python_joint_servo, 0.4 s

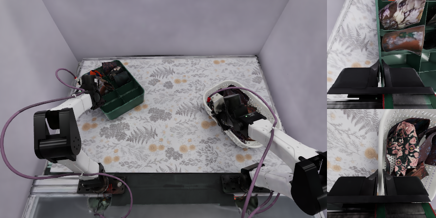R joints 19 68 36 -22 -1 -19, 262 -225 75, 54 20 -82, 56 -81 18, 11. L joints 6 96 55 -14 -15 -23, 381 374 64, 54 31 -78, 54 -84 4, 4. Camera -127 22 852, 52 2 -86, 0 -100 -2
right.servo_j([0.327, 1.189, 0.620, -0.390, -0.016, -0.328])
right.gripper.move(0.011)
left.servo_j([0.103, 1.667, 0.958, -0.237, -0.258, -0.393])
left.gripper.move(0.004)

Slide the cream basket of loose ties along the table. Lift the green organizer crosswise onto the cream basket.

right.servo_j([0.432, 1.274, 0.674, -0.393, -0.208, -0.549])
right.gripper.move(0.000)
left.servo_j([0.018, 1.551, 0.818, -0.208, -0.051, -0.086])
left.gripper.move(0.000)
